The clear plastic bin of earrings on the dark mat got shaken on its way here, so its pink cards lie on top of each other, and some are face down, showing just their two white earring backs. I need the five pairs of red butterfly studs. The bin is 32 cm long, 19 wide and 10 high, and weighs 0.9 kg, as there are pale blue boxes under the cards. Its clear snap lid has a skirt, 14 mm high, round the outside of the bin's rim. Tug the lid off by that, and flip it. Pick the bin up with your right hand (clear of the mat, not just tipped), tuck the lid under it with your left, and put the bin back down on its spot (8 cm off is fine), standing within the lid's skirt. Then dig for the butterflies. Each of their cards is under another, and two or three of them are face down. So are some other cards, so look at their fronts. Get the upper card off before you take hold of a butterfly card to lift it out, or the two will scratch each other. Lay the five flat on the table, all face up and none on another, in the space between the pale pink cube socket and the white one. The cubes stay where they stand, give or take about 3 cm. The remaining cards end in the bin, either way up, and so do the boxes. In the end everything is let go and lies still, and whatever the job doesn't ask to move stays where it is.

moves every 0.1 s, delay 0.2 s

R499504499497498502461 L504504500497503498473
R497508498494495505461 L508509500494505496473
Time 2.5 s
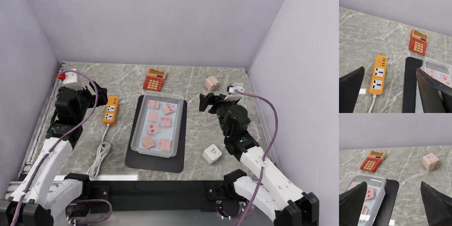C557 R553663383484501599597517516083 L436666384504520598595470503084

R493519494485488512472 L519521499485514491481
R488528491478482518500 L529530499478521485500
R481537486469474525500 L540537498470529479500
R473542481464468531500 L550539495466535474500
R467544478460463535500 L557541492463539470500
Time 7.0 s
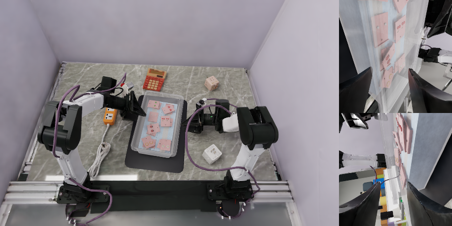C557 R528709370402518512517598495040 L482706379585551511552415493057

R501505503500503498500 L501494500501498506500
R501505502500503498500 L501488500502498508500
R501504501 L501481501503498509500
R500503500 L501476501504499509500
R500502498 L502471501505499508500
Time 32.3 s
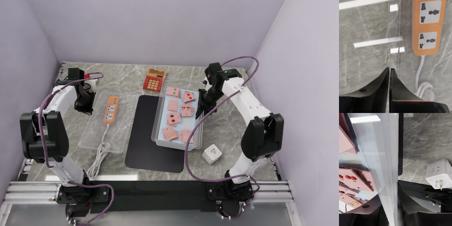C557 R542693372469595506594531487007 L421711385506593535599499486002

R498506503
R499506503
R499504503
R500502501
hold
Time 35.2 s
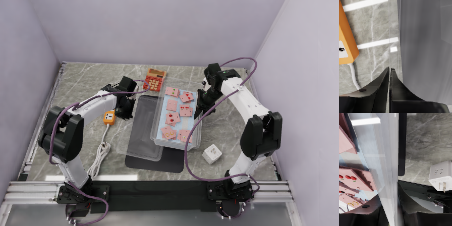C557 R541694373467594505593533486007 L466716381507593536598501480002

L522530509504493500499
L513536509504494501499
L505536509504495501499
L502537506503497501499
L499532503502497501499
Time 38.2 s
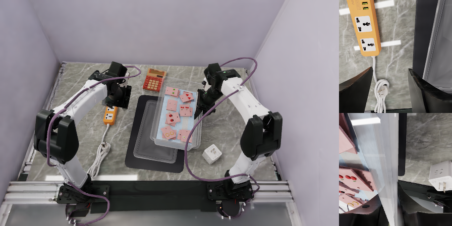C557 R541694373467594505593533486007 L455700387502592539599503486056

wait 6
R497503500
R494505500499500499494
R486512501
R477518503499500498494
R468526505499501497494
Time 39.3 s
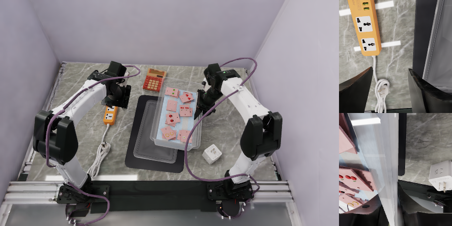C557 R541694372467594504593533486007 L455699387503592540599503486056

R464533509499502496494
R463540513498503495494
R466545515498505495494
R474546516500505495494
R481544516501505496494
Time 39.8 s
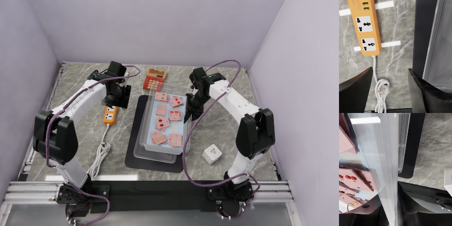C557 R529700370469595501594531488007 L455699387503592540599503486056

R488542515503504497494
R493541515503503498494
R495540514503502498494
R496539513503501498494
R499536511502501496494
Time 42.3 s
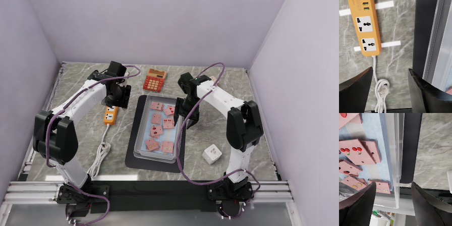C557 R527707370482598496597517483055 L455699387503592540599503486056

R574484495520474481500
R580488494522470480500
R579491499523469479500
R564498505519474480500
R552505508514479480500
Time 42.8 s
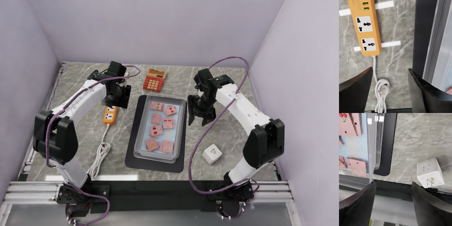C557 R543693365483598513598516508055 L455699387503592540599503486056

R537512511508487482500
R528517512504493483500
R524518512502497485500
R522517512501499485500
R522516511501500486500
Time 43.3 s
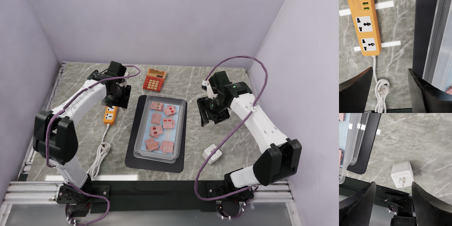C557 R553689364484595525595508530055 L455699387503592540599503486056

R521516510501501486500
R520515509500502487500
R517512508500502489500
R514507507501502491500
R510502504501502493500
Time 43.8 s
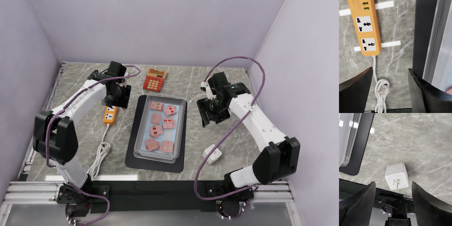C557 R556692365489596525595503532055 L455699387503592540599503486056

R506499502501502496500
R503499501
hold
hold
hold
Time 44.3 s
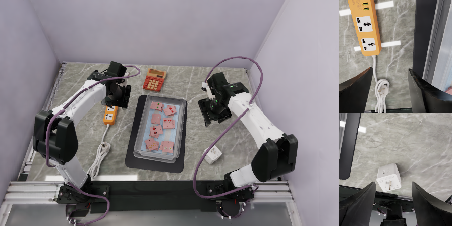C557 R559694367496596526595496531055 L455699387503592540599503486056

hold
R499498499
R499498499
R499498499
R499498499
R499498499
R499498499
R504501504500497501500 L505493502501502500500
R509503508500495502500 L509485503502505500500
R519504520500489503500 L525483495499516502500
R526506530500484503500 L538487484495527504500
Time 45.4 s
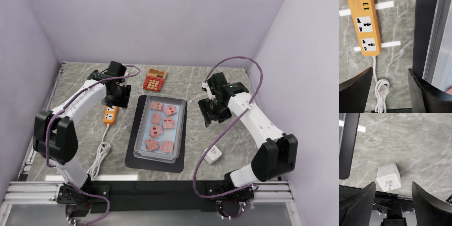C557 R560694367496597525595496530055 L455698387503591541599503486056

R521505531501482503500 L557498469490541508500
R514504527503482503500 L568506458486551510500
R503501518504485503500 L571509453484556511500
R497498512504488503500 L570508452483558512500
R495497510504492503500 L563509454484555511500
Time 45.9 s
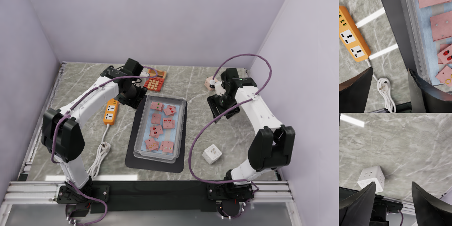C557 R570697374492598521593499538055 L473692383513593536586508450056

R495497508504494502500 L557512456485552511500
R496498507503495502500 L536526460485541511500
R497498507503496502500 L520537465486531510500
R497499506502497502500 L504542474489519508500
R498501504 L497542483492510505500
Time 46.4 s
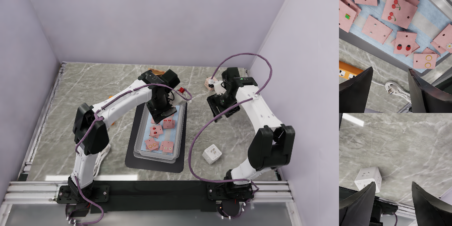C557 R570696375490597522590500544055 L499696371517598514539506408056

R499505499499499500500 L497534488494506503500
R500507495 L502526492496504500500
R501507494 L505516495497503499500
R501507494497500499500 L504513494497502499500
R502508493497500499500 L502511492497502500500
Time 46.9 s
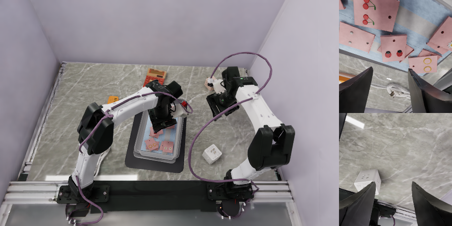C557 R569696377488596524589500546055 L498707367512599506529503404056

R502507492497501499500 L501511491496502500500
R501507492497501499500 L500511490496502501500
R501507492496501499500 L500510490496502501500
R501507493497501499500 L500508491496502501500
R501505494 L500505495497501500500
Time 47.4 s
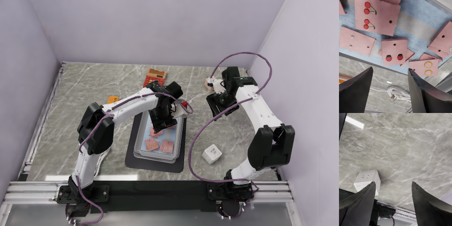C557 R569696377488596523589500546055 L499708367513599506529502404056

R501504495 L500503497
R501501498 L500502498
hold
hold
hold
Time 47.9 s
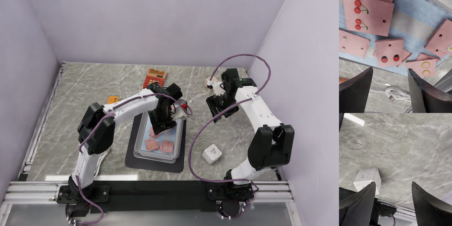C557 R569698375488597521589501546055 L499709365512599503528500404056

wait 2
L500502500504500502500
L500505501508500503500
L500510501514499505500
L500511503519498505500
L501505507519497503500
L502497512517496499500
L501496512512495499500
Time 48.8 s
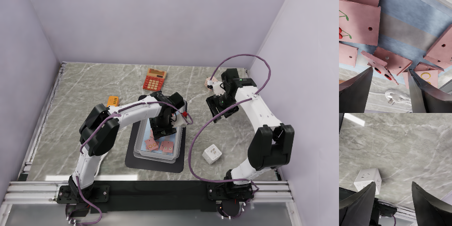C557 R569698375488597521589501546055 L498717363506599509525507403056

L501499512509495498500
L501499511508496498500
L501499512508497498500
L501499511507497499500
L501499511507497499500
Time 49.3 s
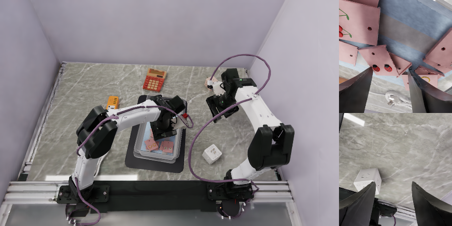C557 R569698375488597521589501546055 L498717362506599514526512404056

L502499511507497499500
L501499511507497499500
L501499511507497499500
L501499512507497499500
L501499511507497499500
L501499511507497499500
L502499511507497499500
L501499511507497499500
L501499511507497499500
L501499511507497499500
L501499511507497499500
L501495510507497499500
L501492508507497499500
L500487507506492499500
L498482507506488499500
L496479508504478498500
L495476509503470498500
L494476508502470498500
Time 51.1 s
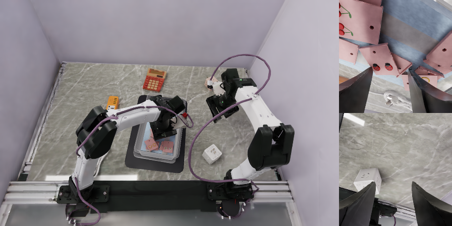C557 R569698375488597521589501546055 L498716362506599516530513406056

L491481507501471500500
L489489505500479502500
L490493504500486503500
L492494504501491503500
L493493505502494502500
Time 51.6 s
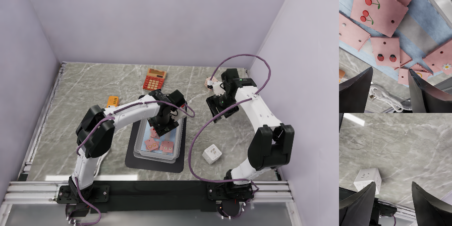C557 R569698375488597521589501546055 L499711363505598516554511416056

L494492506503495502500
L495492507503495501500
L495492507503496501500
L496494505502497501500
L497497502
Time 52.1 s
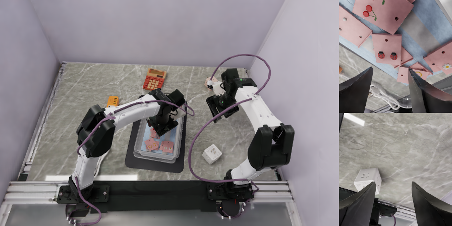C557 R569698375488597521589501546055 L498711364503599517558512419056

L499498500
hold
hold
hold
hold
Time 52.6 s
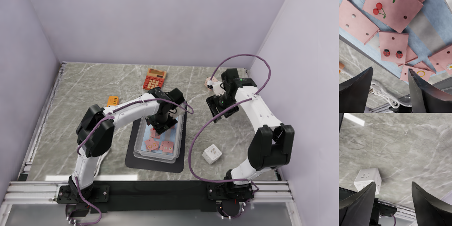C557 R569698375488597521589501546055 L497710365501598518560514421056

L501500500497501497500
L501501500494500494500
L502501500490500491500
L502502500486500488500
L504501499488501490500
L505503496491502493500
L506504493494503496500
L506506492495504497500
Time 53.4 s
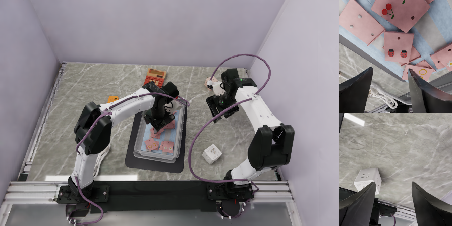C557 R569698375488597521589501546055 L495709367509599511564503423056

L505505493495503498500
L505505494496503498500
L503505495496503499500
L502504497498502499500
L501502498
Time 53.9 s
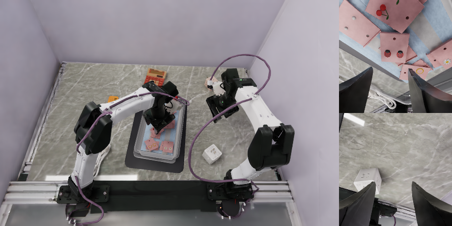C557 R569698375488597521589501546055 L496710366511599507562498422056

hold
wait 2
L499504500
L500507499
L500512499
L501515500
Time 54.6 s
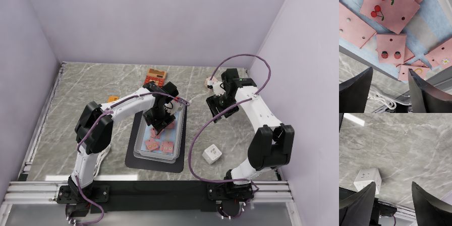C557 R569698375488597521589501546055 L497711365512599505561496421056

L502515502
L502514503
L503510504
L502508503
L503506503
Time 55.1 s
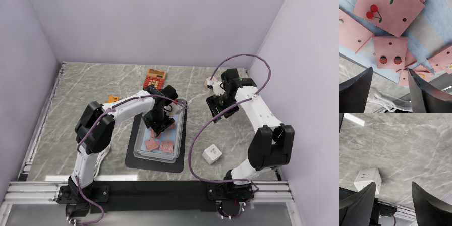C557 R569698375488597521589501546055 L496715364511599504561496421056

L502505502
L501505502
L501505502
L500504501
L500503501
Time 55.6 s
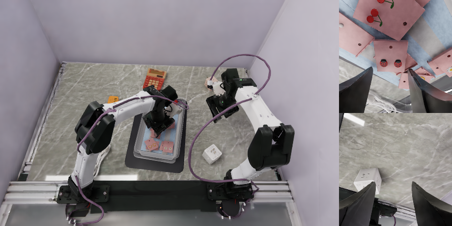C557 R569698375488597521589501546055 L496716365512599505561496421056

hold
hold
hold
hold
L499500500500500501482
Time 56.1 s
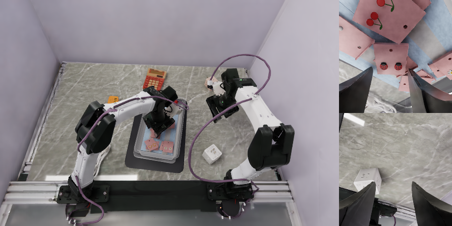C557 R569698375488597521589501546055 L497716365512599505561496421056

L499500500500500501482
L500499500500500500487
L499498500500500500495
L502487503502500499495
L505477505504500498495
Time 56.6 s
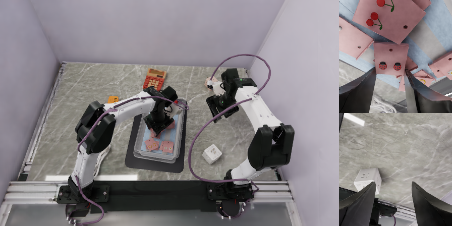C557 R569698375488597521589501546055 L497717365512599505561496421043

L505463505505500498505
L503450505506500499500
L500450505505503501500
L496456503503507502500
L491466511501520503500
L486476520501533504500
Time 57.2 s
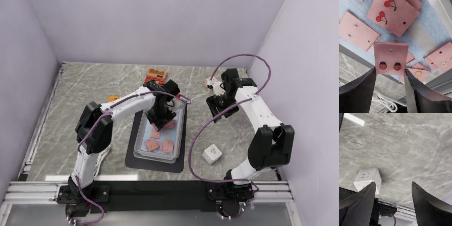C557 R569698375488597521589501546055 L499707368514599509561499421043

L484486531500547505500
L480494538499557505500
L482501534499555503500
L485505527499550502500
L489514510498536501500
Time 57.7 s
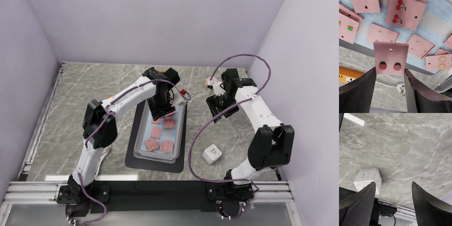C557 R569698375488597521589501546055 L496701379514599507524503403043

L494520501497525500500
L497521497497514499500
L500517499499508497500
L504511503501505495500
L505510504502503495500
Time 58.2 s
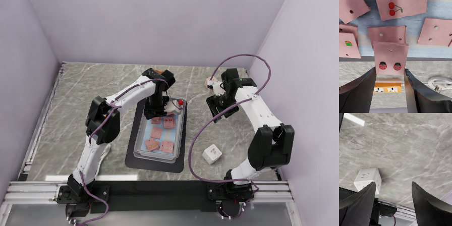C557 R569698375488597521589501546055 L491710382509600498489499401043

L504508503501502496500
L503507503500501496500
L503501503500501496500
L502500502500501497500
L502499501
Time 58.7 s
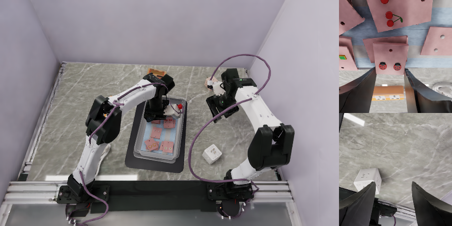C557 R569698375488597521589501546055 L492716383510599498486499401043

hold
hold
hold
hold
L499499499499500498514
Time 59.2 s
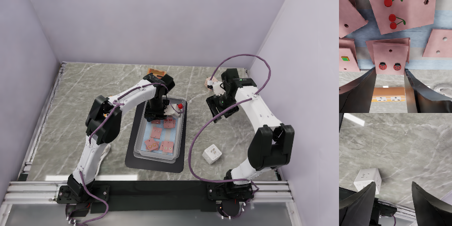C557 R569698375488597521589501546055 L492716383511599498486500401043

L499499500499500499512
L502488502501500498510
L505477505503500497500
L505464505503500497500
L504453504503500498500
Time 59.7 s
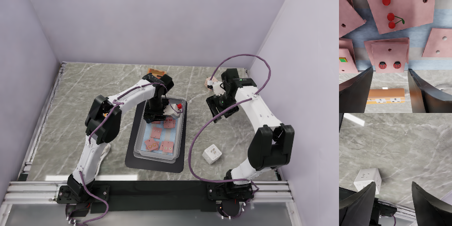C557 R569698375488597521589501546055 L492716383512599497485499401055

L501444498502496499500
L497442491500493500500
L495456480498479500500
L495470472495466501500
L498486465493450501500
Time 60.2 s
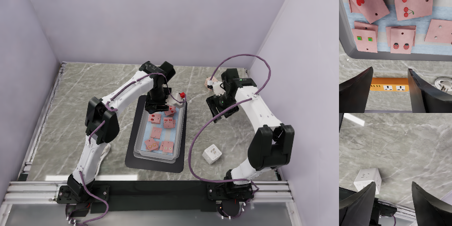C557 R569698375488597521589501546055 L495699387518598505489507401055

L501486464496440500500
L505484465499434500500
L509482471502430499500
L511482478505428498500
L511486480505427498500
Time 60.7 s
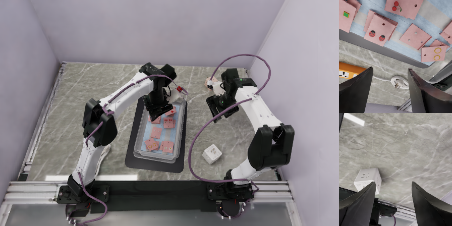C557 R569698375488597521589501546055 L494697375513599503544497410055

L510495483505435498500
L510501487506443498500
L509512494507460498500
L508520502508473498500
L507522507508484499500
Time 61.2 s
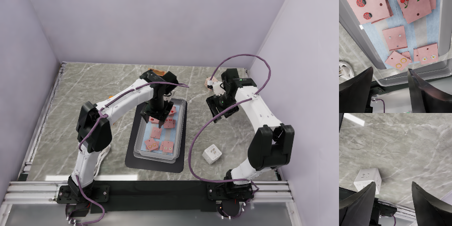C557 R569698375488597521589501546055 L497699365506600507593497462055

L507520510508490499500
L508515511507494500500
L506514510506496502500
L504510508505497502500
L502509506504498503500
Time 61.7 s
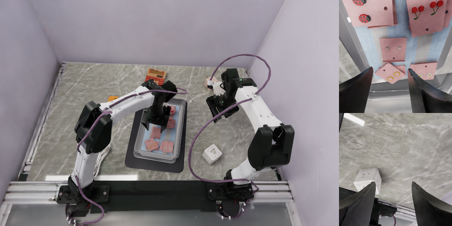C557 R569698375488597521589501546055 L497709364505600509598497478055

L501507504503498504500
L500505504504498504500
L500504504504498503500
L500503504504499503500
L500503503503499503500
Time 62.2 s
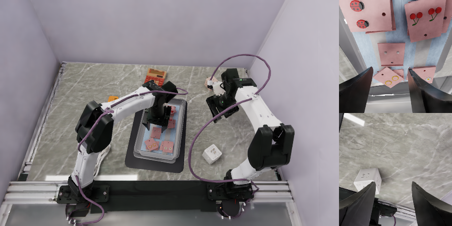C557 R569698375488597521589501546055 L498710365505599509598497479055

L500502502502499502500
L500502501
hold
hold
hold
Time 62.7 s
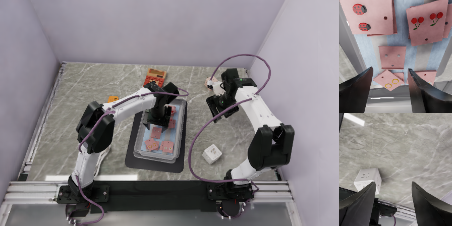C557 R569698375488597521589501546055 L498711366502599512598500480055

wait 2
L501503499
L502506498
L502513497
L503518496500499500500
L503520497
L503519499
